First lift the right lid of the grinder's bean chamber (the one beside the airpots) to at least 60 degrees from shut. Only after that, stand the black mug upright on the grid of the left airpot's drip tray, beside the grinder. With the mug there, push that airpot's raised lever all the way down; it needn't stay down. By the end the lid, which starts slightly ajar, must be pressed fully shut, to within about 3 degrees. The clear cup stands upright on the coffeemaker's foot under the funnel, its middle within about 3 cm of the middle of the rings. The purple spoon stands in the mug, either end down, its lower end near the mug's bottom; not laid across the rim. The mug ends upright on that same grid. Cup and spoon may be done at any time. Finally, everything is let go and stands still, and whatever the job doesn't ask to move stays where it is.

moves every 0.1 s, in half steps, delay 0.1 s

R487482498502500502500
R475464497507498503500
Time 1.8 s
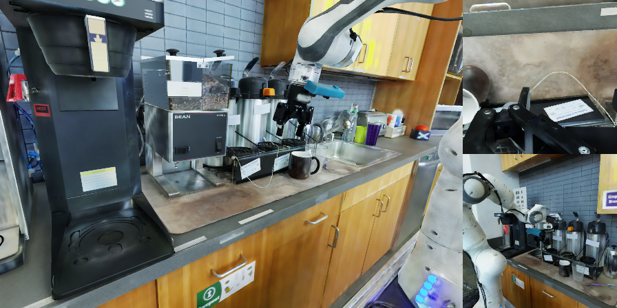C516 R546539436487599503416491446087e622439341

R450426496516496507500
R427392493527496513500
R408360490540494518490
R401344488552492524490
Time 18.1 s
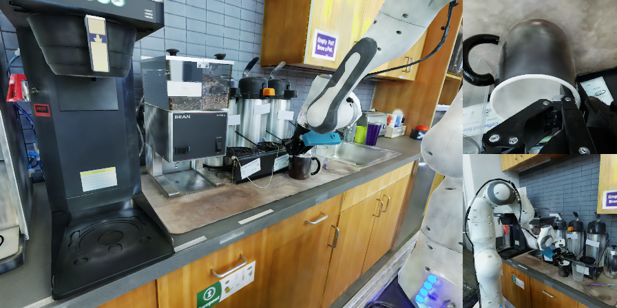C516 R561568473486591540405500468009e607441368

R493430487
R498440490
R502460491
R504474491
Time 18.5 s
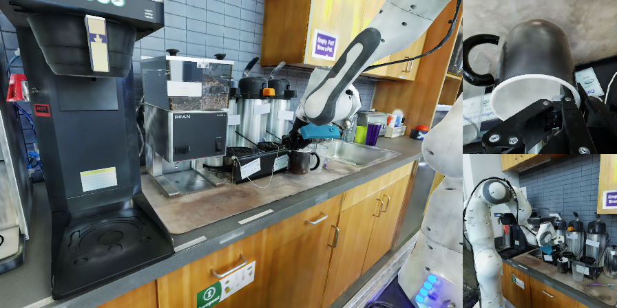C516 R560563472487591539405499470009e608440363

R502482491
R502484491
R503486493
R505492495
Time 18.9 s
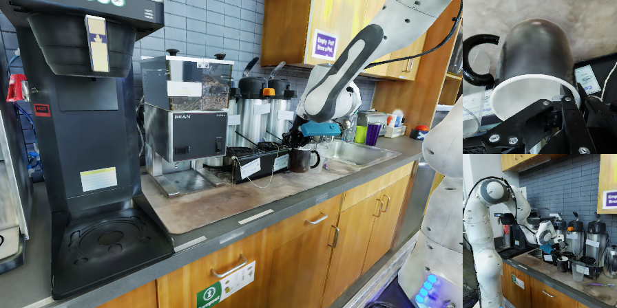C516 R560560472487591540405500469009e609439361

R505498497
R506502499
R504504499
hold
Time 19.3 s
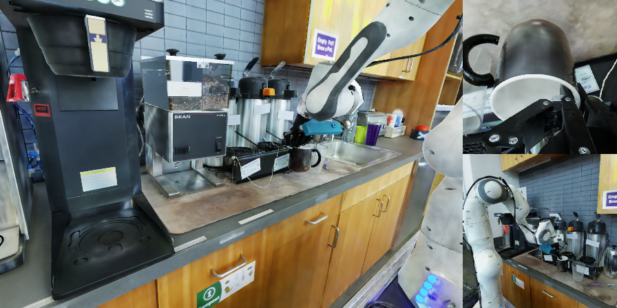C516 R560560471487591540405500468009e610439360

hold
R496500503
R496500503
R499500504
R499500504
R499500504
R499500504
R493478495502498500492
R487454488502494500492
R461418461502488500492
R442392434500484500492
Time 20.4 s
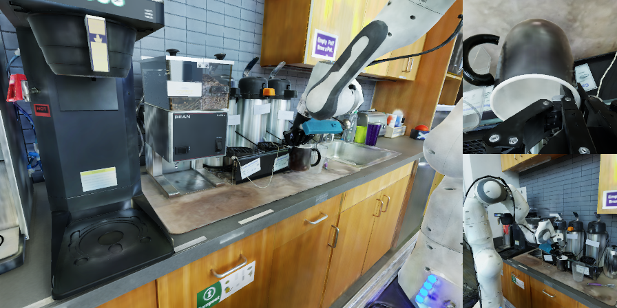C516 R559557470486591540406500467009e611439358

R407374425500472500492
R382368422500462500492
R354392444500446498492
R334420467500432498492
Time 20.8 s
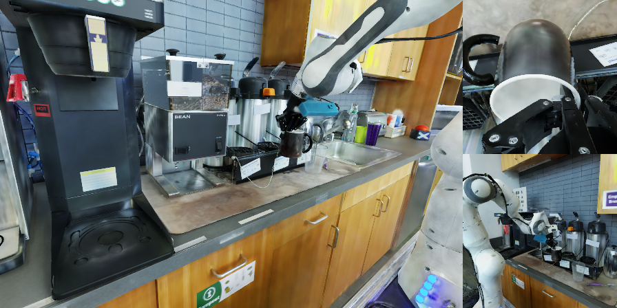C516 R545541461479590538411499454009e616439347

R319458492497412496492
R311488514497398495492
R331516533499396494492
R350532543501398494492
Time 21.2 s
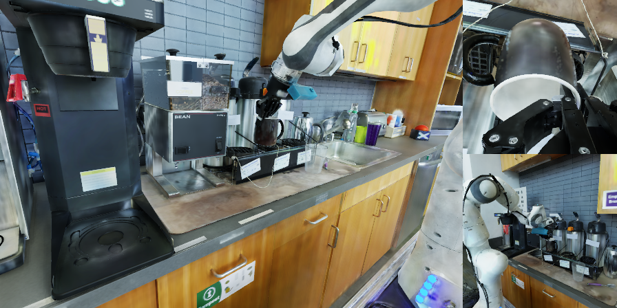C516 R520531454464590526440499420009e615439351

R396548542501422494492
R432554536501446494492
R463550528501470496492
R480544520499484496492
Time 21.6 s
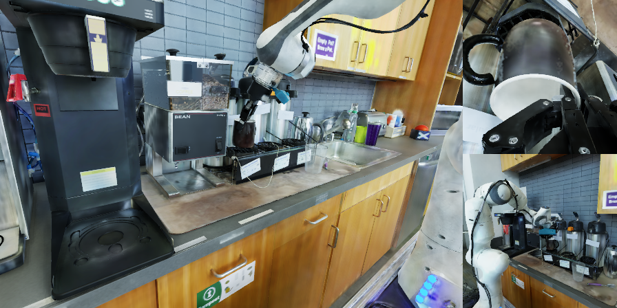C516 R506536458458590511474500403009e604440363

R489528515500492498492
R490516512
R492508512
R492506512
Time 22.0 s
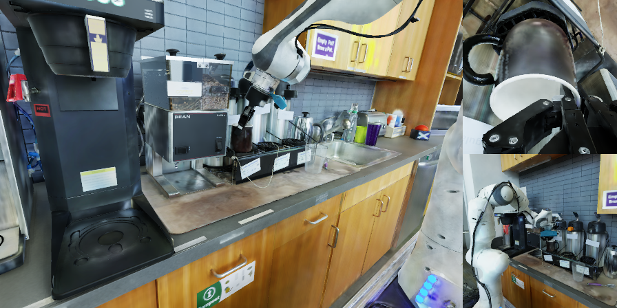C516 R505540458458590509479500402009e600441365

R492506512
R492506512
R494506509
R495506505
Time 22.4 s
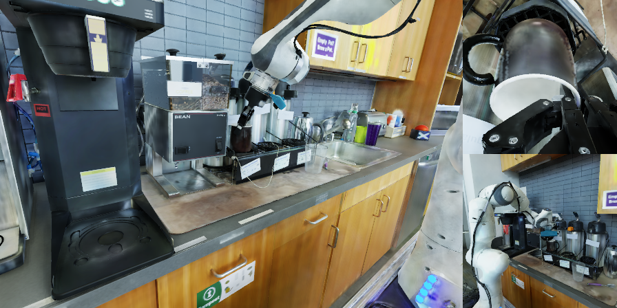C516 R504540459458590509479501402009e600441366

hold
hold
hold
R504500497
